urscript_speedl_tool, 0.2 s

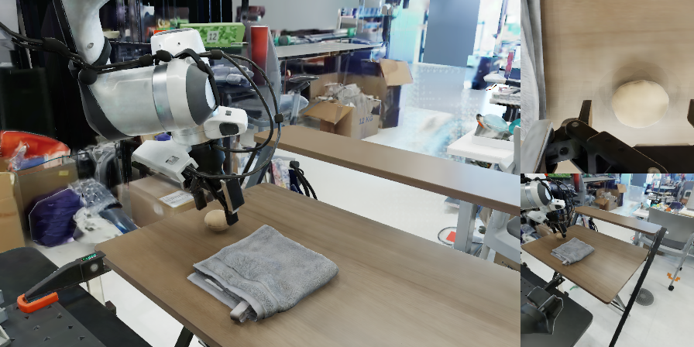R -82 372 775, 15 98 14, -70 0 72, 89. Camera 400, 0 35 94, 100 0 0

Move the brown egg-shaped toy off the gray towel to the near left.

speedl(in_tool([0.005, 0.000, 0.024, 0.00, 0.00, 0.00]), a=5)
rq_move(0)
